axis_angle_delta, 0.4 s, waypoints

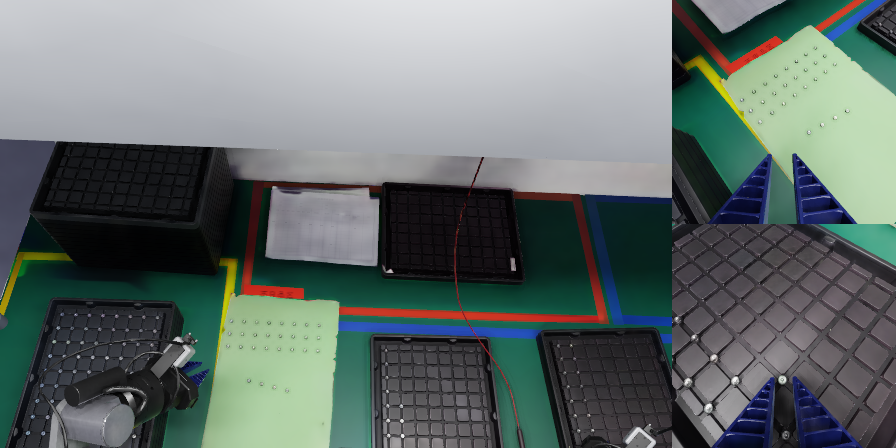R 252 -589 46, 52 -47 -71, -67 -74 -1, 19. L 366 291 159, 54 -45 -71, -64 -77 0, 21. Camera 66 33 1302, 50 -1 -87, 3 -100 2

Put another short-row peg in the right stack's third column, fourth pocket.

right position: 0.3 1.2 0.9; rotation: -0.06 0.01 1.00 0.7; gripper: 1.9
left position: 0.0 0.0 0.0; gripper: 1.9
